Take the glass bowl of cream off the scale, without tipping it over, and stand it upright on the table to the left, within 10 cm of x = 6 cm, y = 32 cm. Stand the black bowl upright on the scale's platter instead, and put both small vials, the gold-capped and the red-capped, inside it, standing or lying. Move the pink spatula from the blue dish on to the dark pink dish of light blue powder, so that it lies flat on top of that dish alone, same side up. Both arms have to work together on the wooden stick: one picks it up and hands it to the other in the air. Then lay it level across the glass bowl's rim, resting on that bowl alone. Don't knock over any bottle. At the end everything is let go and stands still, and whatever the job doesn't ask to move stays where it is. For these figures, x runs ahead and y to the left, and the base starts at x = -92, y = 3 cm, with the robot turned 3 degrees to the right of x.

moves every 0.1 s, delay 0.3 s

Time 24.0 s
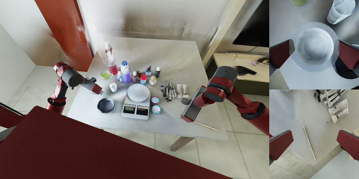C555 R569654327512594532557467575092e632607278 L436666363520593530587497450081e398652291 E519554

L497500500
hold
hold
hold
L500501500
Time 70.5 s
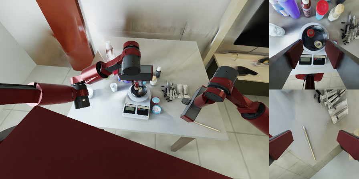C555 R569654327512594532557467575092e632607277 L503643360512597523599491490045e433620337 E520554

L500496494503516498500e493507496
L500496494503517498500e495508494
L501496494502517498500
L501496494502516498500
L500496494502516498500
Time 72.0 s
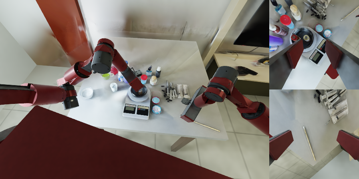C555 R569654327512594532557467575092e632607277 L505636349542590510545489412045e417623338 E520554

L500495493502516498500
L500495493502517498500
L500495493503516498500e497496503
L501494492502516498500e498496503
L501494492502517498500
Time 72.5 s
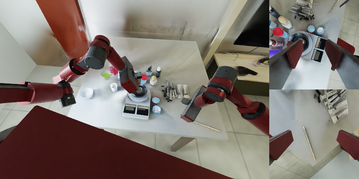C555 R569654327512594532557467575092e632607277 L505634345547588500514492401045e413621340 E520554

L500494492502515498500
L500494492502514499500
L500495494502511499500
L500495495501508499500
L500497497500504500500
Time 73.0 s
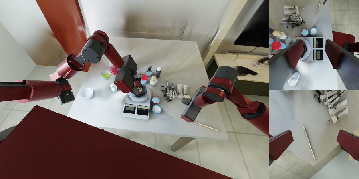C555 R569654327512594532557467575092e632607277 L506631340548587489482497402045e411619343 E520554

hold
hold
hold
R497501502e496501501
R489502508498500501500e487503504
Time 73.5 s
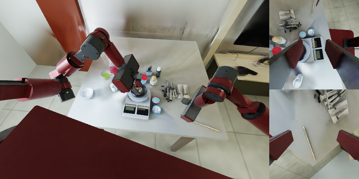C555 R569654327512594532557467575092e631607277 L506629338548587485473499404045e411617344 E520554

R479504514496500503500e475506507
R469507517494501504500e464508509
R462511517492501504500e455509510
R457514514491501504500e450509508
R454518508490501504500e446509506
R455519501489499503500e448508503
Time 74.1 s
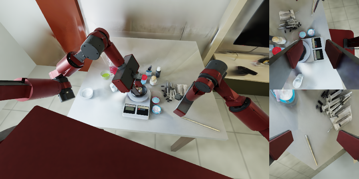C555 R560657334509596525559475577092e620610280 L506629338548587485473499404045e411617344 E520554

R458519495489499503500e451506500
R464518492490499503500e458504498
R471515491492498502500e468502498
R483509493495499501500e480500499
R493502497e492500499
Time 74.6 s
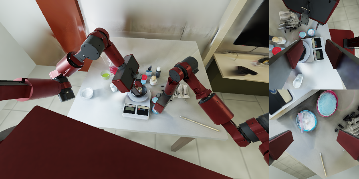C555 R538666336503600506560494580092e595614282 L506629338548587485473499404045e411617344 E520554

hold
hold
hold
hold
R500501500499500500460
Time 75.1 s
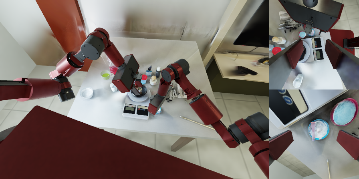C555 R531670333501600500559499581092e587615281 L506629338548587485473499404045e411617344 E520554

R500503500499500500460
R499502500500500500460
R499502499500500500469e491508493
R499503499500500500488e489510491
R499504498
R499503499
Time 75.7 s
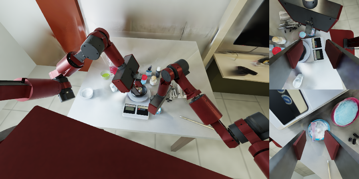C555 R531670333501600499559500581037e586615281 L506629338548587485473499404045e411617344 E520554

R500503499
R500503499
R499503499e491506494
R499502500e489506493
R499503499
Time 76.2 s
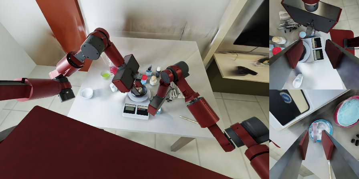C555 R531672333501600499559500581026e583618278 L506629338548587485473499404045e411617344 E520554

R500503499
R500503499
R500503500
R500503500e492504495
R500503500e491505494
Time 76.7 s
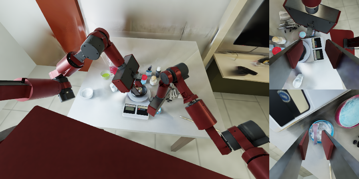C555 R530673333501600499559500581026e581620276 L506629338548587485473499404045e411617344 E520554

R499503499
R500500500
R500500500
R500500499
hold
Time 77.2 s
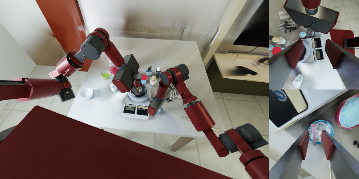C555 R531674333501600500559499581026e579621275 L506629338548587485473499404045e411617344 E520554

R501499500
R501498500
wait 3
R500500499500500500475
R500500500500500500475
R500499500500500500491
R499499499500500500491
R500500500500500500491
R500493500
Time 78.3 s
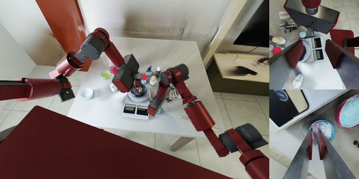C555 R531674333501600500559499581010e579621275 L506629338548587485473499404045e411617344 E520554

R500487500
R500482505
R501478512
R501482515
R501487515e489489505
R500493508e490496501
R499499501
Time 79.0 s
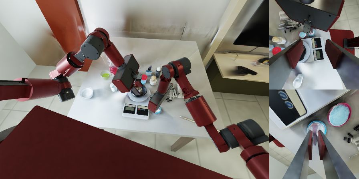C555 R531666336501600499559500581010e578617278 L506629338548587485473499404045e411617344 E520554

hold
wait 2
R500501504e499497502
R499506515e496489506
R500511525e492482510
R502512529e491478512
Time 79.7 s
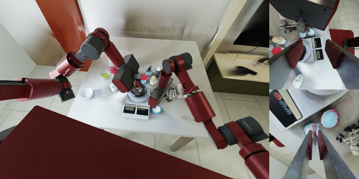C555 R531664339501600499559500581010e575614280 L506629338548587485473499404045e411617344 E520554

R503512525e491479510
R502506515e494486506
R501502505e498494503
hold
hold
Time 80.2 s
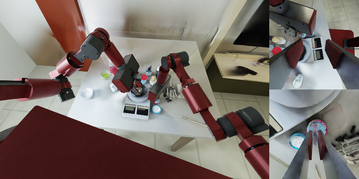C555 R532670351501600499559500581010e572606284 L506629338548587485473499404045e411617344 E520554

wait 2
R500502500
R500503500
R500503500
R501503500
R500502500
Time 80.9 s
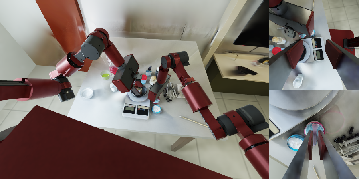C555 R532670352501600499559500581010e571605285 L506629338548587485473499404045e411617344 E520554

R500502500e493502496
R500502500e492503496
R499503499
R500503499
R500503500
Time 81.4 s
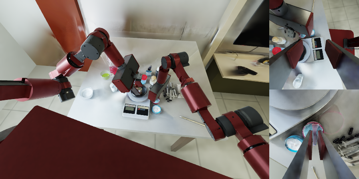C555 R532671352501600500559500581010e570605284 L506629338548587485473499404045e411617344 E520554

R500503500
R500502500
hold
Re495501497
Re495501497
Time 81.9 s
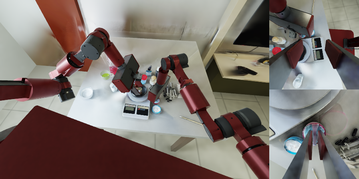C555 R532673352501600499559500581010e569606283 L506629338548587485473499404045e411617344 E520554

hold
hold
hold
hold
hold
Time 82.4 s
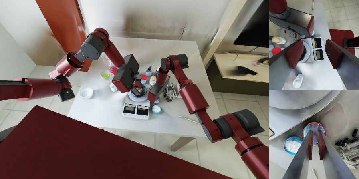C555 R532673352501600499559500581010e568606283 L506629338548587485473499404045e411617344 E520554

hold
R500500500500500500515
R500499500500500500515
R500498500500500500505
hold
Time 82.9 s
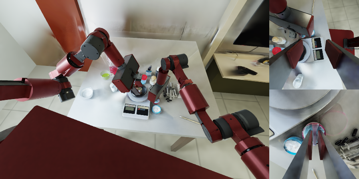C555 R532673352501600499559500581015e568606283 L506629338548587485473499404045e411617344 E520554

R501493500
R501488500
R506484497e499503497
R511481493e502509494
R512485493
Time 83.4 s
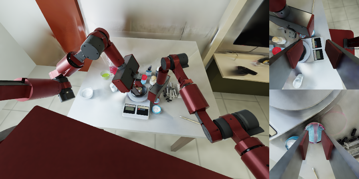C555 R532672352501600499559500581025e568606283 L506629338548587485473499404045e411617344 E520554

R512491493
R507496496
R502499499
hold
hold
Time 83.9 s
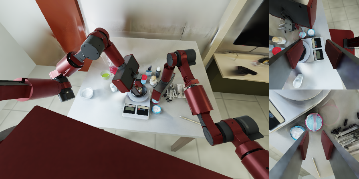C555 R536664349501600500558500581025e570610281 L506629338548587485473499404045e411617344 E520554

R506500501e505502500
R521500503502501501500e519508499
R540500504503501503500e538516497
R557502501503501503500e553520494
R569503493504500502500e565523487
R574505481504498501500e573525478
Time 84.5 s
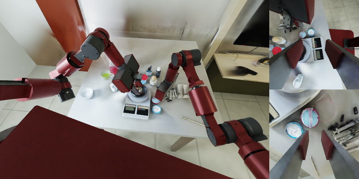C555 R543663350499600502559499581025e577613280 L506629338548587485473499404045e411617344 E520554

R576509467503496499500e578523470
R572511454501493498500e578520462
R564514443498491497500e571514458
R554514438496491497500e562509456
R542512440495491497500e550505459
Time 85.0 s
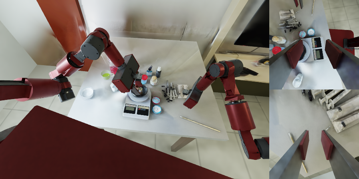C555 R579666340497600508554495584025e612624270 L506629338548587485473499404045e411617344 E520554

R532509451495493497500e538502467
R519505470497496499500e522500480
R507502489e508500492
R501501498
hold
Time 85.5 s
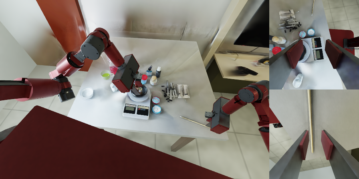C555 R602672311501600500541499591025e640629251 L506629338548587485473499404045e411617344 E520554

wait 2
R500500500
R500502500
R500503500
R500503500
R500503500
R501503500
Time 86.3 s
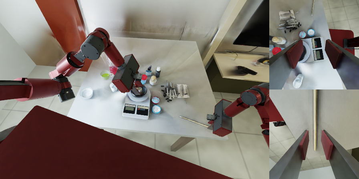C555 R603673310501600500540500592025e642629248 L506629338548587485473499404045e411617344 E520554

R501503500
R500502500500499499500
R500502500e495504499
R500503500e494504498
R500503500
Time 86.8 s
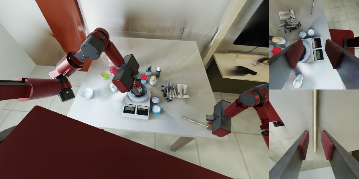C555 R603675310501600500539500592025e642630248 L506629338548587485473499404045e411617344 E520554

R500503500
R500503500
R500503500
R500503500
R500503500
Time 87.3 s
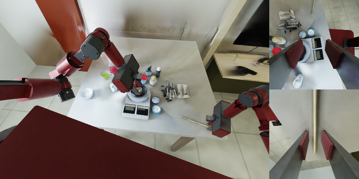C555 R603676310502600500539499592025e641631247 L506629338548587485473499404045e411617344 E520554

R500502500
R500502500
R500503500
R500500500
R500500500
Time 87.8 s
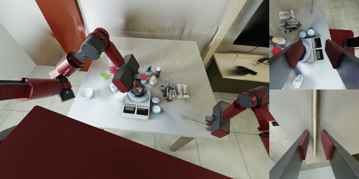C555 R603678310502600500539499592025e640631247 L506629338548587485473499404045e411617344 E520554

R500500500
R500499500
R501498499
R500498499
R500499500
hold
hold
R500500500500500500475
R500500500500500500475
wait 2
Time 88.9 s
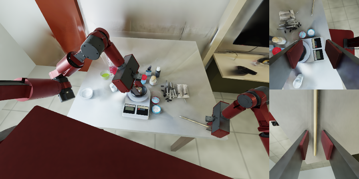C555 R603678310502600500539499592015e640631247 L506629338548587485473499404045e411617344 E520554

hold
R499490500
R499482500
R492483503
R485485505501499500496
R486489505
R488492505
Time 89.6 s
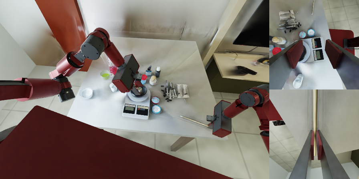C555 R603674309502600499539500592005e640630248 L506629338548587485473499404045e411617344 E520554

R489493504
R489493503501499499497
R489493504e487503506
R489494504e486503506
R488494503501499500496
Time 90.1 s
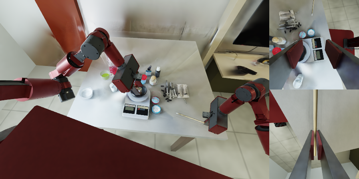C555 R596669312502600501538499593005e636629254 L506629338548587485473499404045e411617344 E520554

R488493504
R489493504
R489493503501499500497
R489493504
R490493504
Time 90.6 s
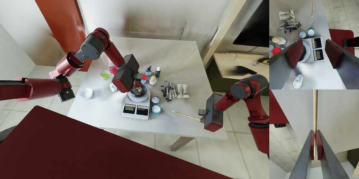C555 R590665314502600502537497593005e630629258 L506629338548587485473499404045e411617344 E520554

R489493504501499500496e486502505
R488493504502499499497e484503504
R489493503
R489493503
R489493504501499500497
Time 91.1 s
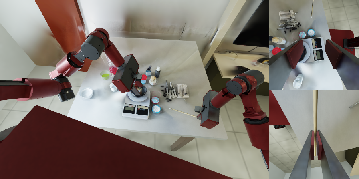C555 R584661316503600504535495593005e625628262 L506629338548587485473499404045e411617344 E520554

R489494504
R489493504
R489493504501499500497e485501505
R489493504e485502503
R488493503501499500497
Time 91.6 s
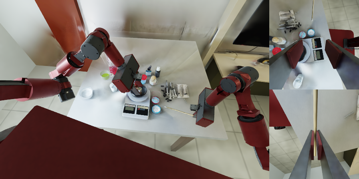C555 R578658317503600506534494594005e620628265 L506629338548587485473499404045e411617344 E520554

R488493503
R490494504501500499497
R490493504502499499497
R489493504
R489494503e484500503
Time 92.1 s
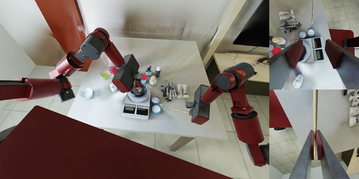C555 R572655319504600507533492594005e614627268 L506629338548587485473499404045e411617344 E520554

R489493503501499500497e482501503
R488493504
R489493504
R489493504501499499497
R488493504
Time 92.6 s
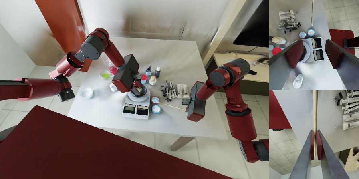C555 R567651322504599510531489594005e607626271 L506629338548587485473499404045e411617344 E520554

R489493503501499500497
R490493503e484500501
R489493504501500500497e482500501
R488493504502500500497
R489493503
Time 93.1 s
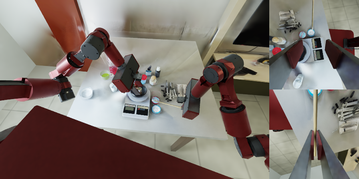C555 R561647324505599511530488595005e602623273 L506629338548587485473499404045e411617344 E520554

R489493504501499500497
R489493504
R489493503e483497502
R489493504501499499497e481498501
R489493504
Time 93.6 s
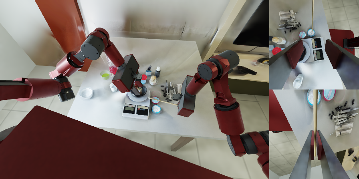C555 R555644325505599513529486595005e595622275 L506629338548587485473499404045e411617344 E520554

R489493503
R488493504
R489493503501499500497
R483488505
R475484508501499499497e471488505
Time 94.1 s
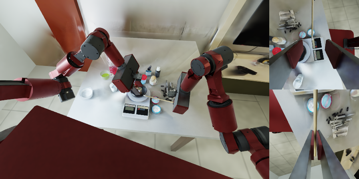C555 R549641327506599514528485595005e588620277 L506629338548587485473499404045e411617344 E520554

R471479509e465484506
R470477508
R477482506
R485487504
R493493502
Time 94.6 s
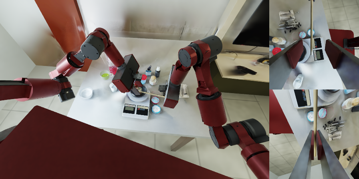C555 R537633331506599516527483595005e577614280 L506629338548587485473499404045e411617344 E520554

R498498500e493502497
Re494503496
hold
hold
hold
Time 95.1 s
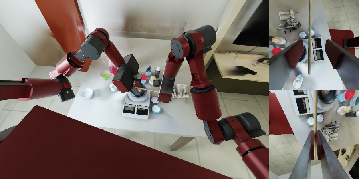C555 R532628333507598516527482595005e571608282 L506629338548587485473499404045e411617344 E520554

L501500501500500500460
L501500502500500500460
L500500502500500499480
L500500502500500500495
L501499503
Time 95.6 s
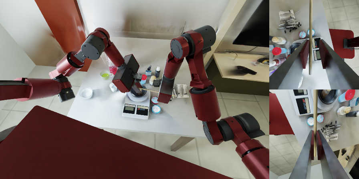C555 R532628332506599516526483595005e570609282 L506629339548587485473499404013e411617344 E520554

L501500503
L501500502
hold
hold
hold
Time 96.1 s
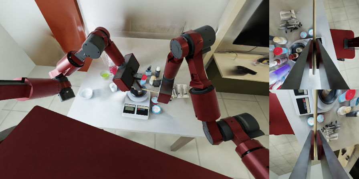C555 R532628332507598516527483595005e570608282 L506629340548587485473499404005e411616344 E520554

hold
R500499500500500500532
R500499500500500500532
R500499500500500500512
R500498500e491503495
R499490499e488499497
R499483497
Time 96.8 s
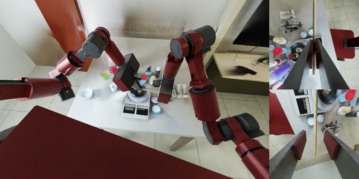C555 R532628332507598516527483595036e570608282 L506629340548587485473498404005e411616344 E520554

R510479496505500499500
R520477494510500498500
R522480494512500498500e507509496
R522484495512500497500e505511494
R517489496508500498500
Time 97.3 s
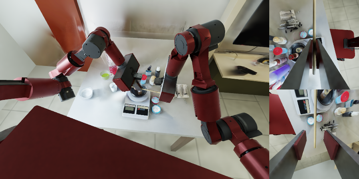C555 R534620331507598521526478594036e568608282 L506629340548587485473498404005e411616344 E520554

R513491497505500499500
R507495499
R503498500e495501498
Re494501497
hold
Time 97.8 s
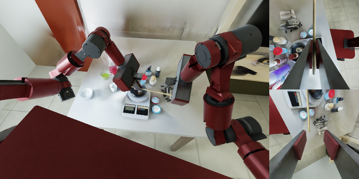C555 R543613329510593536525462589036e573611281 L506629340548587485473498404005e411616344 E520554

hold
hold
L498501501e497502498
L493505505499500498496e490507494
L486510511498500496496e481514489
